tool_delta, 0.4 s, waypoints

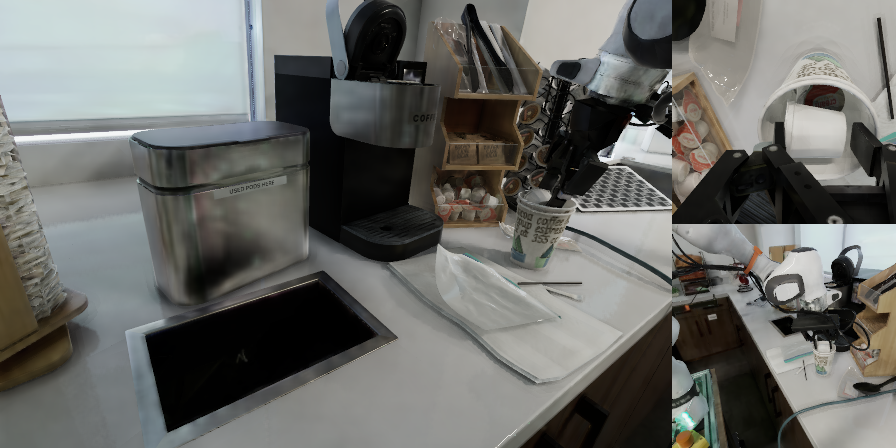R 365 190 563, -14 97 20, -17 17 -97, 53. Camera 319, 2 41 91, 100 -4 0

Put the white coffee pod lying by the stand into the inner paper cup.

R492490441500500500499
